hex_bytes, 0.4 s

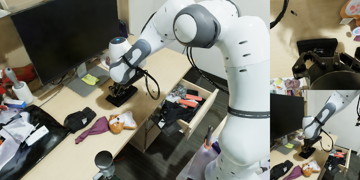R -78 806 746, -1 100 -1, -69 -1 -72, 70. Camera 830, 0 72 70, 100 0 0

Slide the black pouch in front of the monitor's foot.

7F88A980480080080034E
